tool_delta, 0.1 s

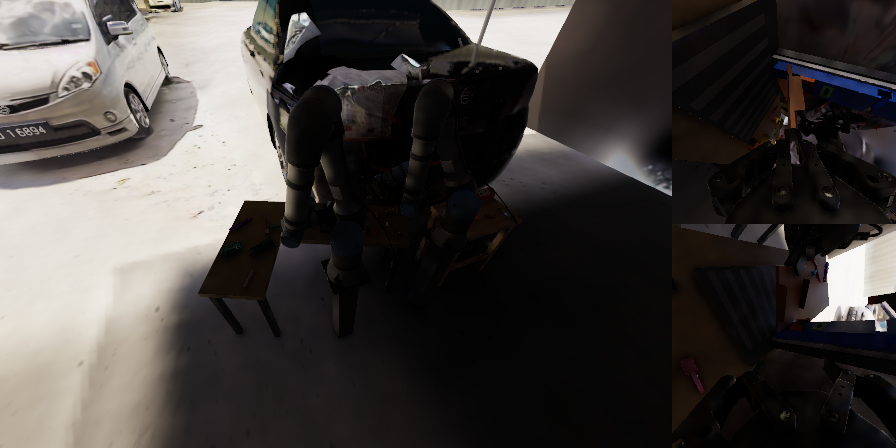R 120 802 1020, -73 64 24, -59 -76 27, 87. L 26 822 892, 74 29 60, 1 -90 43, 10. Camera 1448, 0 71 70, 100 0 0

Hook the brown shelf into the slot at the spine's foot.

R500500500500500500501 L500497500499500502490
